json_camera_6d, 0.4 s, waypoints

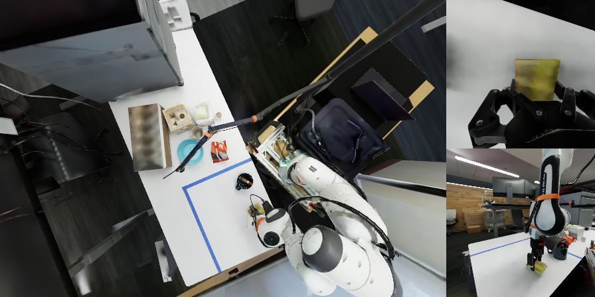R 219 425 1039, 0 5 100, 61 79 -3, 76. Camera 1081, 0 -4 -100
{"arm": {"position": [0.219, 0.425, 1.039], "rotation": [0.795, -0.606, 0.030, 0.607, 0.794, -0.034], "gripper": 0.076}}

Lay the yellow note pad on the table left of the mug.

{"arm": {"position": [0.222, 0.415, 1.058], "rotation": [0.798, -0.603, 0.015, 0.603, 0.797, -0.028], "gripper": 0.036}}
